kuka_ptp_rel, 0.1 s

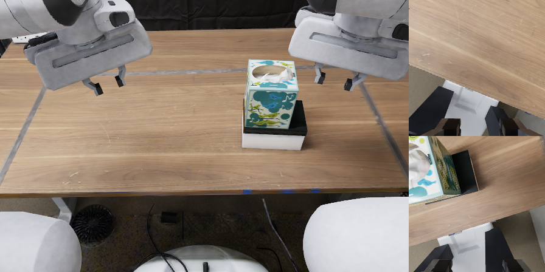R joints -3 -29 -2 -154 6 120 57, 347 -266 296, -9 11 -99, -34 -94 -7, 41. L joints -2 -25 -8 -152 -14 124 21, 363 165 290, -8 -14 -99, 40 -91 9, 32. Camera -127 -16 695, 66 0 -76, -2 -100 -2

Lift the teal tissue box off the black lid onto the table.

R: PTP_REL {A1 -0.60, A2 2.91, A3 -0.60, A4 1.42, A5 2.62, A6 0.43, A7 3.40}
R: GRIP(34.7)
L: PTP_REL {A1 -0.70, A2 3.50, A3 -0.94, A4 2.07, A5 -3.03, A6 1.45, A7 -4.62}
L: GRIP(26.3)
